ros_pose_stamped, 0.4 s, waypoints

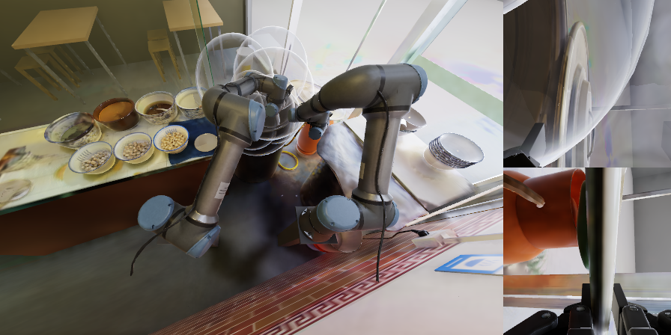R 720 -549 -14, 78 -55 -30, 17 -28 94, 17. L 800 -260 100, 84 -47 -28, 17 -26 95, 88. Camera -134 -2 747, 50 -2 -86, 0 -100 2
right_pose: {position: {x: 0.7197, y: -0.5492, z: -0.0144}, orientation: {x: 0.741, y: 0.322, z: 0.306, w: 0.504}}
right_gripper: {position: 0.0175}
left_pose: {position: {x: 0.8003, y: -0.2603, z: 0.1004}, orientation: {x: 0.716, y: 0.355, z: 0.341, w: 0.495}}
left_gripper: {position: 0.0876}

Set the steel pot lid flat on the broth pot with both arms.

right_pose: {position: {x: 0.7116, y: -0.5396, z: -0.0012}, orientation: {x: 0.741, y: 0.320, z: 0.305, w: 0.505}}
right_gripper: {position: 0.0004}
left_pose: {position: {x: 0.8004, y: -0.2602, z: 0.1006}, orientation: {x: 0.716, y: 0.355, z: 0.341, w: 0.495}}
